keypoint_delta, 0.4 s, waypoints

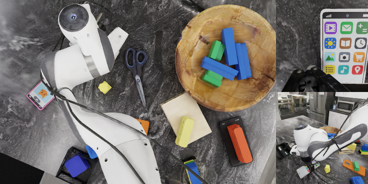R -152 956 148, -2 100 -4, -53 -5 -85, 76. Camera 972, 0 100 -1, 100 0 0

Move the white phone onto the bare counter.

R495500507482497475525505544
